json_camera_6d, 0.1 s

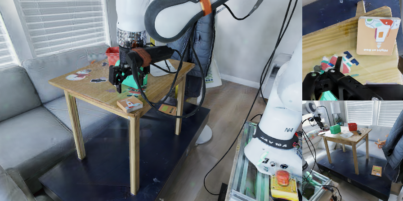R -75 -44 646, -10 77 63, -79 33 -52, 87. Camera 361, 1 -85 -52
{"arm": {"position": [-0.075, -0.044, 0.646], "rotation": [0.609, 0.546, -0.576, -0.787, 0.328, -0.522], "gripper": 0.087}}

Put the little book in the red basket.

{"arm": {"position": [-0.076, -0.034, 0.631], "rotation": [0.589, 0.553, -0.589, -0.802, 0.307, -0.513], "gripper": 0.087}}
